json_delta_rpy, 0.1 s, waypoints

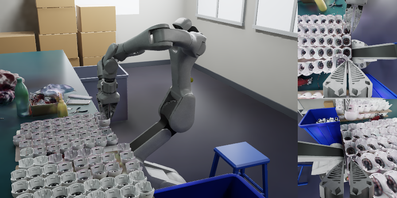R 162 -150 54, 10 56 -82, 98 -18 0, 22. L 192 64 145, -1 -24 -97, -100 1 0, 3. Base. Camera 548 1662 847, -32 -88 -34, -94 34 0

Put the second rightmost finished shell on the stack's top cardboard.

{"right": {"position": {"x": 0.4, "y": 0.4, "z": -16.8}, "rotation": {"roll": 0.1, "pitch": 0.0, "yaw": -0.2}, "grip": 0.20}, "left": {"position": {"x": 0.3, "y": 0.4, "z": -0.1}, "rotation": {"roll": 0.1, "pitch": -0.1, "yaw": 0.1}, "grip": 0.00}, "base": {"forward": -0.3, "left": -0.8, "turn_left": 0.0}}
